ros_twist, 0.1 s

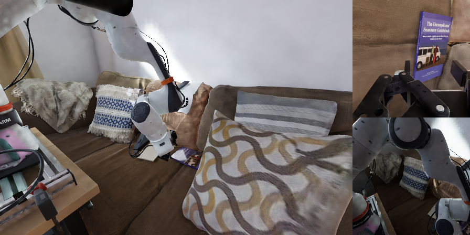R 486 -272 143, 57 7 -82, 81 14 57, 65. Camera 26 -636 585, 73 55 -40, 60 -80 -1

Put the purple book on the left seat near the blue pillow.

twist: {linear: {x: 0.016, y: -0.014, z: -0.044}, angular: {x: 0.01, y: 0.01, z: -0.11}}
gripper: {position: 0.064}
